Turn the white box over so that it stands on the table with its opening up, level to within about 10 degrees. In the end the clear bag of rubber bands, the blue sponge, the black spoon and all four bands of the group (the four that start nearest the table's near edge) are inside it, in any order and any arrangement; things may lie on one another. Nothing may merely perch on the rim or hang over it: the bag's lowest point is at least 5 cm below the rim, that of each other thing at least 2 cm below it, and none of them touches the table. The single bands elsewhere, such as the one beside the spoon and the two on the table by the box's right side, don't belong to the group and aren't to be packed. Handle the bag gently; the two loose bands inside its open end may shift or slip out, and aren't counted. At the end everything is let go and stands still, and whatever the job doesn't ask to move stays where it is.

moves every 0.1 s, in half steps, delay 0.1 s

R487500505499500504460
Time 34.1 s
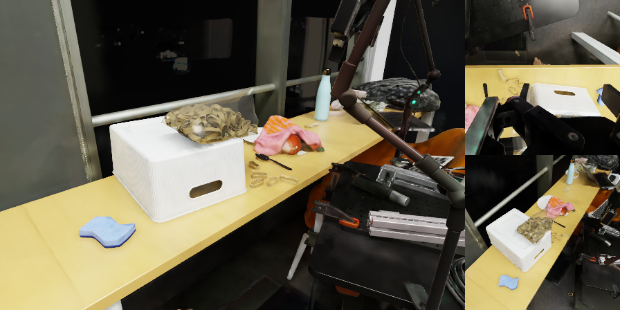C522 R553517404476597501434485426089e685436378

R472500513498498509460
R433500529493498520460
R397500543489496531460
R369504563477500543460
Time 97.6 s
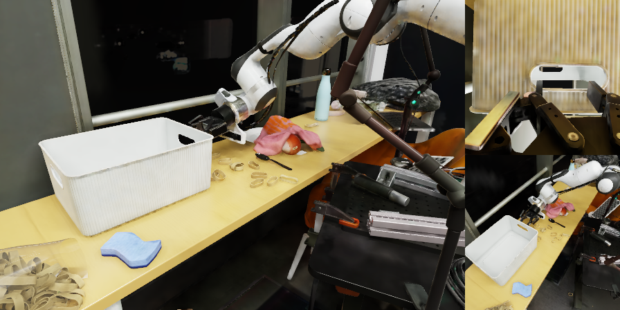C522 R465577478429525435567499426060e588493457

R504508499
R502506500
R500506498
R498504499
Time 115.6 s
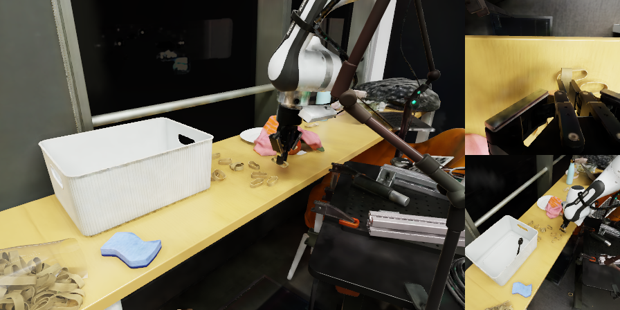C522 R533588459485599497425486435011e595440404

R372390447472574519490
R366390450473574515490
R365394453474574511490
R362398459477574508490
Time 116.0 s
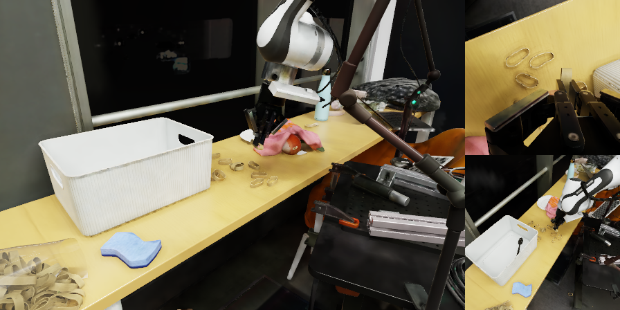C522 R510569453471595494408470474011e600436401

R361404464478574503490
R360420474482576500490
R357434486485578497490
R353472503490580492490
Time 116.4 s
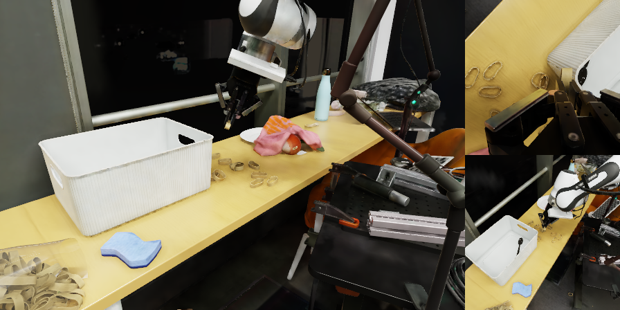C522 R491555449464593496407464509011e598438397

R348502517494580491490
R348548535498580490490
R351580547498580490490
R359616555496578493490
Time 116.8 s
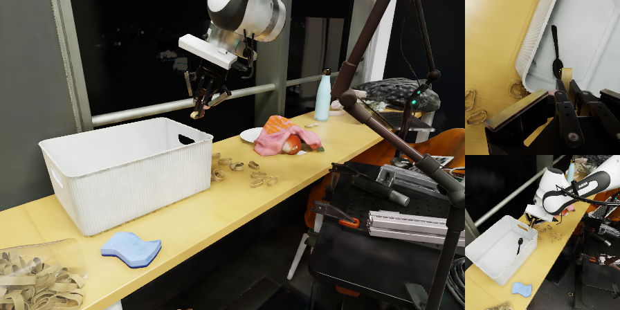C522 R471554452464593506419466547011e586449392

R364640560493576498490
R374656557490572502490
R379664552487568505490
R397660535485560508490
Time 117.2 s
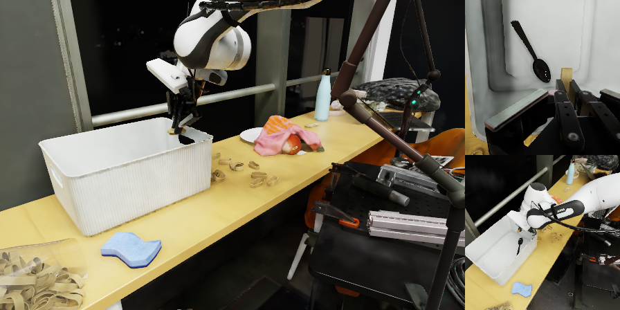C522 R454575463467593517446466577011e570474392

R415650523483552508490
R436628507485536508490
R450606498489524507490
R461578491491514504490
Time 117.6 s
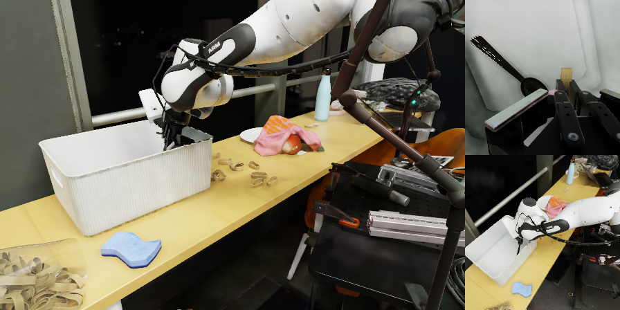C522 R448593467468593519463469587011e564492397

R465556490493508504490
R470536489495504503490
R476522487495502503490
R480514486
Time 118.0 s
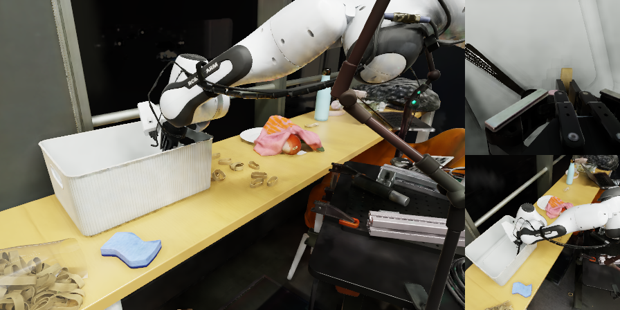C522 R446597467467592519464469588011e563498399

R482512486
R485512487
R487514487
R491514490
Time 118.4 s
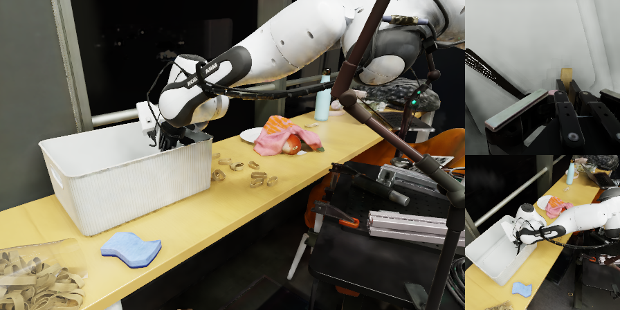C522 R444597466466592518465470589011e563499400

R494512493
R497506497
hold
hold
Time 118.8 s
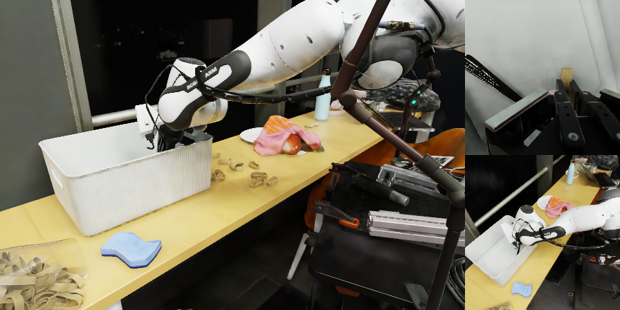C522 R443599465466592518466470589011e563501401

R503498497
R504498499
R504498499
R504498499
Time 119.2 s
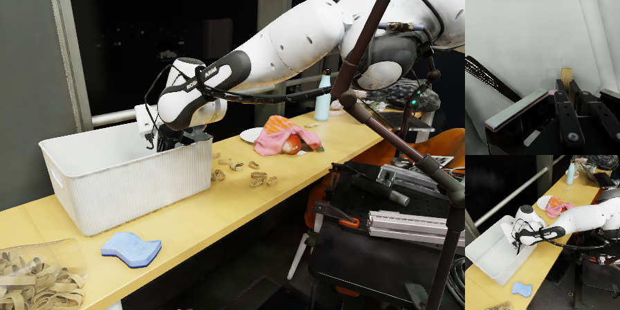C522 R443599465466592517465471589011e563501401

R504498499
R502498500
R502498500
R502498500
R504496499500500498540
R504494499500500498540
R508480498500500500540
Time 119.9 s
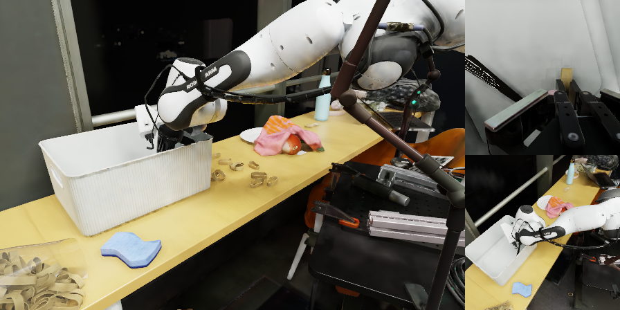C522 R444599465466593517465471589021e563500401

R511466493502500500540
R523438486501496494540
R540414480499492486533
R568384473497486478524
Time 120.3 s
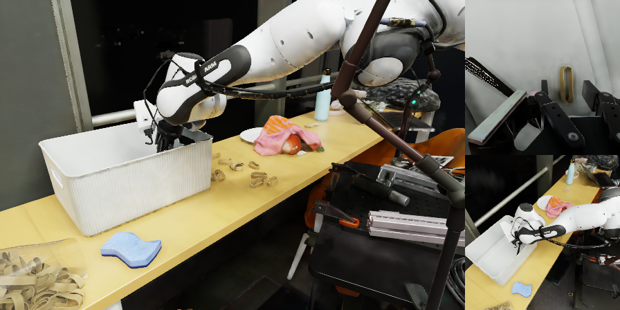C522 R444591464468593517463472589062e564494399

R589364470495482472515
R614354468493480471506
R630352466490478469500
R655370468489478470500
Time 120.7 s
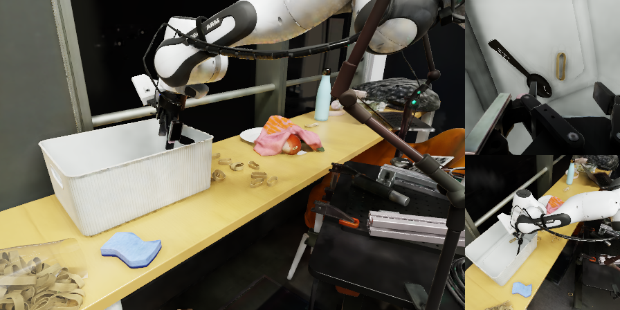C522 R453572463478597513454478586073e567480395

R676386470487478470500
R696442469485476473500
R708490468486476475500
R703550463487474481500
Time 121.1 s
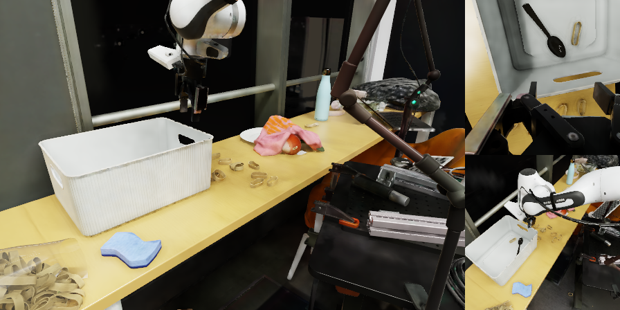C522 R478558461491599505443491581073e576461390

R696590459490472484500
R675612459495470489500
R661622461498468492500
R638628458499466496500
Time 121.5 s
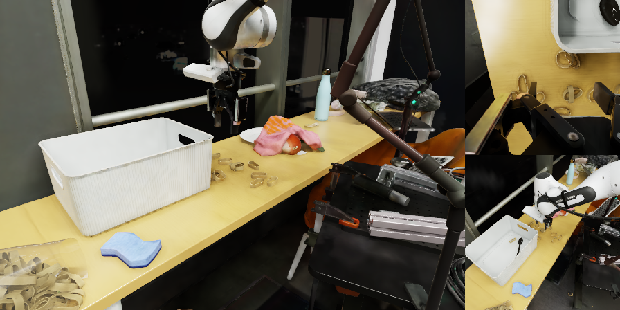C522 R500572458499600500433499575073e581454387

R622632460500466498500
R591628468500468502500
R565622478502470501500
R536604495503478503500
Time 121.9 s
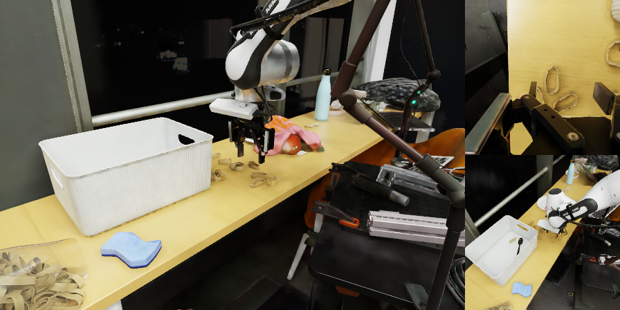C522 R515592451501600498423502564073e581455387

R516592508505484503500
R506570517507488502500
R500554518507492502500
R494534518507494502500
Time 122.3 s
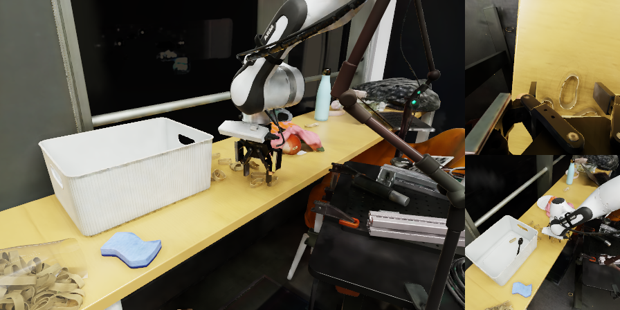C522 R518603450501600498420503560073e578459388

R492520516507496502500
R494512516505496503500
R496508515505496503500
R497508515505496503500
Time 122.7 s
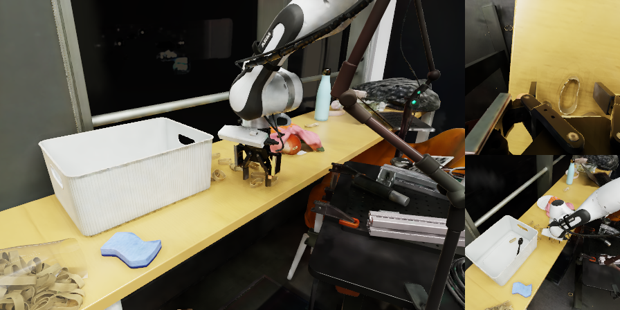C522 R517604451501600498420502559073e576461388

R497508513505496503500
R498508511504496501500
R500508508
R499504504
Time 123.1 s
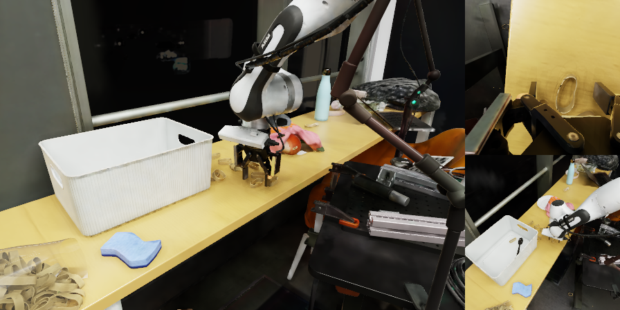C522 R517605452501600500419501558073e576462389

hold
hold
hold
hold
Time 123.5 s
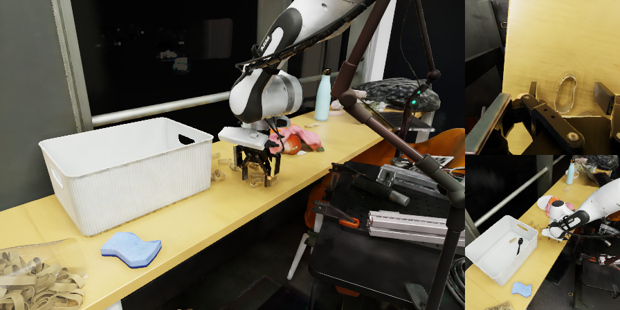C522 R517606452500600500418500558073e576462388

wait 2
R502500500500500500460
R502500500500500500460
R502500500500500500460
R502500500500500500460
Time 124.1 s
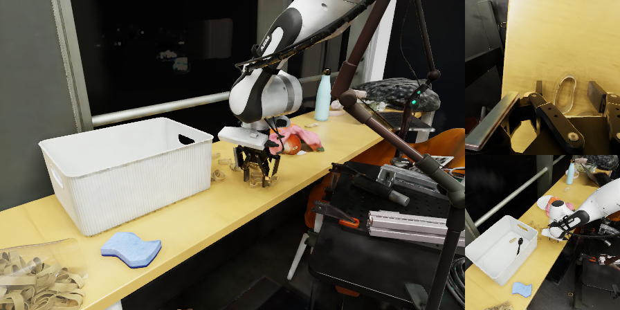C522 R517606452500600500418500558050e576462388

R502500500500500500460
R502500500500500500460
R502500500500500500469
R502500500500500500477
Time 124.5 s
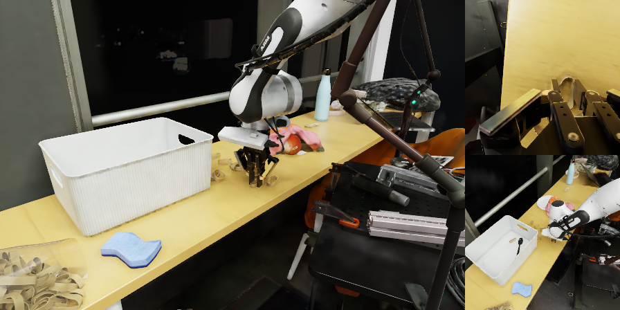C522 R517606452500600500418500558023e576462388

R502500500500500500477
R502500500500500500478
R504486499
R506472499
R500436502499498504490
R495402503498494509490
R479362497495490512490
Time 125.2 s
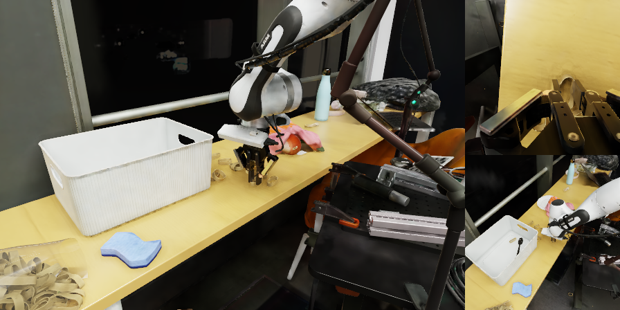C522 R514599455498600502418497557022e579458389

R469336489493488514490
R457324474491486513490
R453322460490486511490
R437334445491488506490
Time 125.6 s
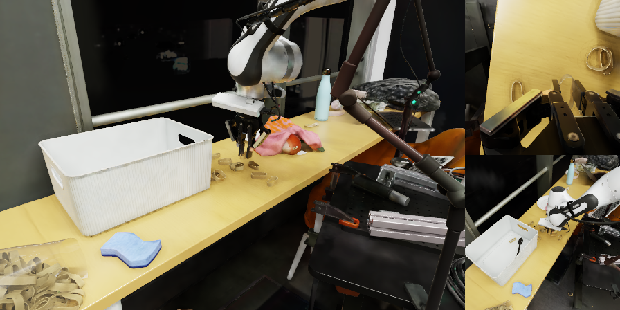C522 R506578456490599502414490551022e585450389

R421344437495492503490
R385374443498494500490
R359402454500496498490
R341456489501496496490
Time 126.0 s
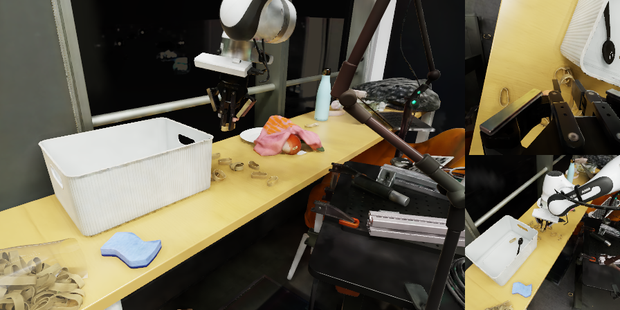C522 R487555447483599498412486545022e588447389

R328506521502496493490
R339574549502498491490
R348624562500498492490
R382666549498498492490
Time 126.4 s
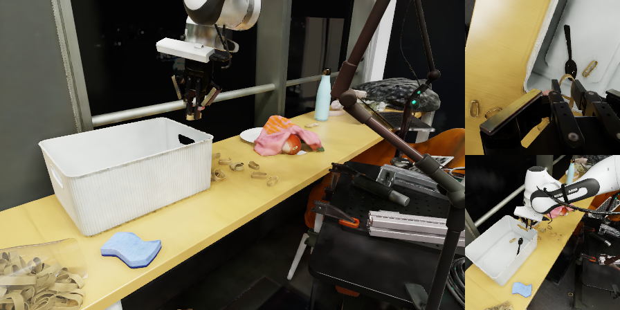C522 R468557452482598499411485543022e579458394

R407684531496498493490
R436672509495496495490
R452648495495496497490
R462612489
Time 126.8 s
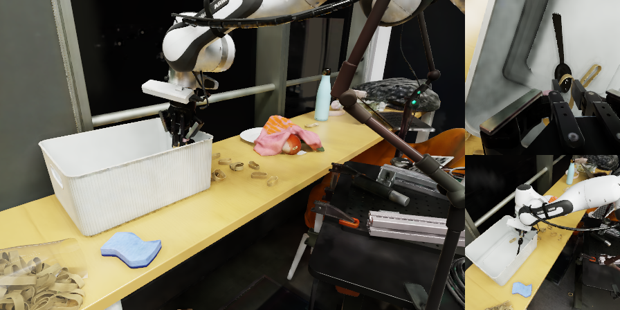C522 R459584457485599496411488543022e567478402

R466584488
R470558489
R473542490
R477524491
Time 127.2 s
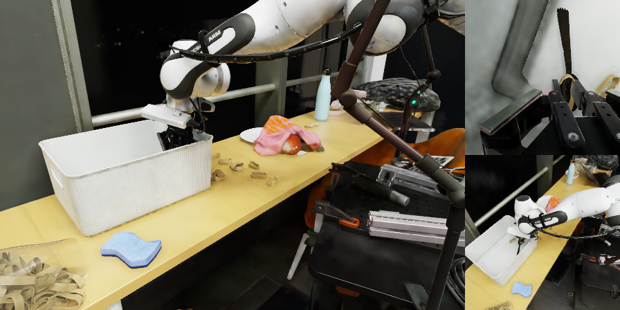C522 R457596456486599496410489543022e565488404

R482514492
R484506492
R486504491
R486504491
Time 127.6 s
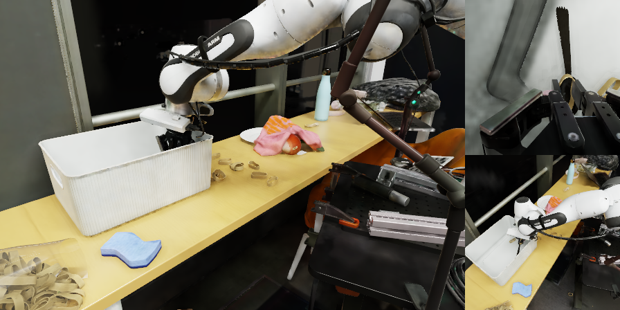C522 R457597457485599496410488542022e564490405

R487506491
R490506492
R495506495
R497502497
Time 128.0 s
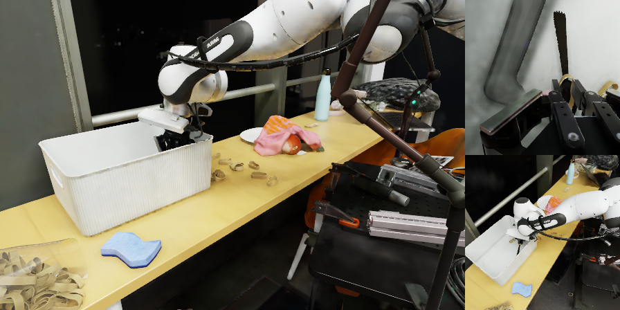C522 R455597456484599496410488542022e564491405

hold
hold
R504498499
R504498499
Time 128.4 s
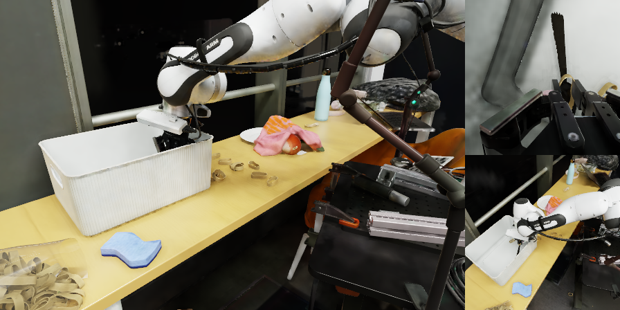C522 R454597456484599496410487542022e564492405

R506498499
R506498499
R504498499
hold
hold
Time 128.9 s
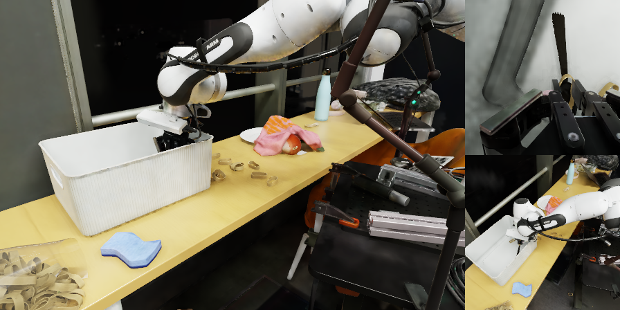C522 R455598455485599496410488542022e564492405

hold
hold
R502496500500500500540
R502494500500500500540
R507478502500500500540
